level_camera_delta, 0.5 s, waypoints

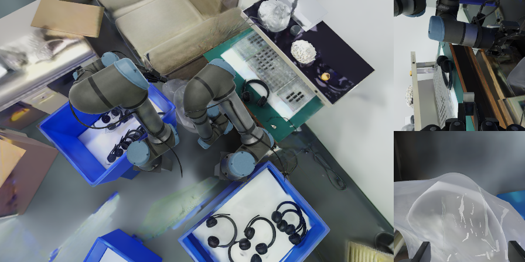R 51 1311 429, -12 98 17, -81 0 -59, 87. L -189 994 549, 92 36 -16, -35 93 6, 13. Camera 1135, 0 97 24, 100 0 0

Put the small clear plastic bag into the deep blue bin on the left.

R509549494500499499501 L501499500500500501487
